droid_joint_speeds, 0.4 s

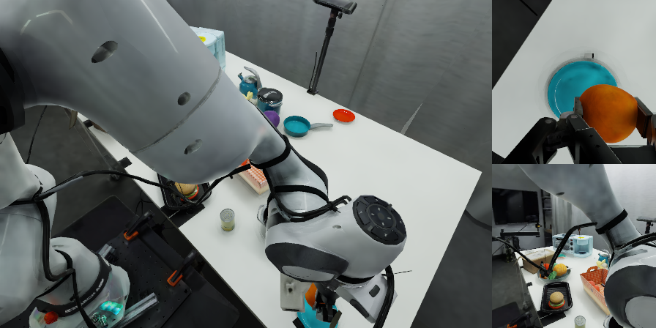R joints -33 16 -20 -131 8 145 -1, 312 -426 82, -2 0 -100, 85 53 -2, 52. Camera 99 -391 698, 51 41 -75, 62 -78 0

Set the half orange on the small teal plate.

[-0.09, 0.16, 0.06, 0.04, 0.13, 0.12, -0.15, 0.87]
